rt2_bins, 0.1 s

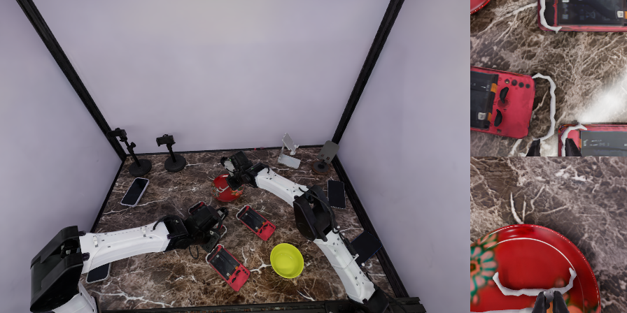R 516 -15 46, 48 40 -78, 64 -77 0, 6. L 250 53 64, 34 -31 -89, -67 -74 0, 24. Camera -63 -41 826, 68 0 -73, -3 -100 -3

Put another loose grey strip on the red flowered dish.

0 128 127 128 126 128 128 189 128 128 128 128 128 128 189
